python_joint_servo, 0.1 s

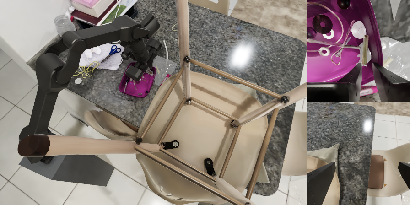R joints 1 69 74 -46 0 0, 348 -391 277, 76 2 -65, 2 -100 0, 86. L joints -22 134 114 -57 8 -101, 463 182 37, 16 -22 -96, 96 -19 21, 15. Camera 21 -10 648, 43 17 -89, 36 -93 0
right.servo_j([0.022, 1.212, 1.296, -0.796, 0.001, -0.001])
right.gripper.move(0.086)
left.servo_j([-0.390, 2.338, 1.994, -0.986, 0.139, -1.758])
left.gripper.move(0.015)

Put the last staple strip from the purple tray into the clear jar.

left.servo_j([-0.390, 2.340, 1.986, -0.977, 0.141, -1.755])
